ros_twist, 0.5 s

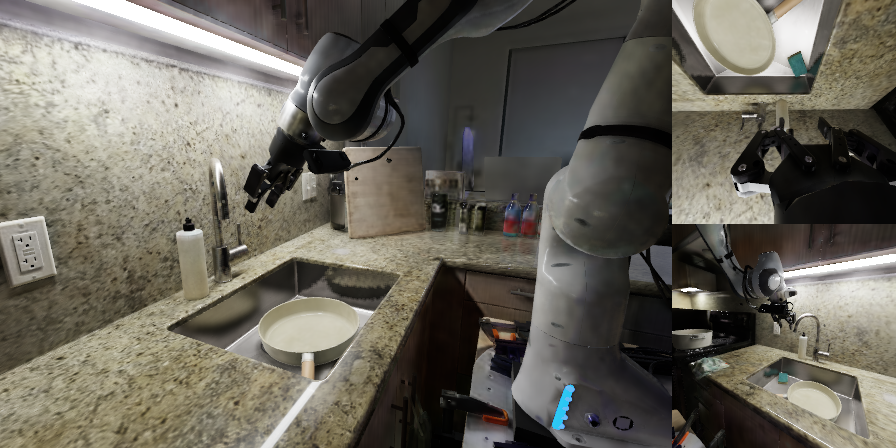R 556 38 264, 55 2 -83, -1 100 1, 64. Camera 122 563 384, 43 -87 -23, -90 -44 -1

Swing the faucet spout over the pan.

twist: {linear: {x: 0.161, y: -0.014, z: -0.028}, angular: {x: -0.01, y: -0.04, z: -0.01}}
gripper: {position: 0.062}
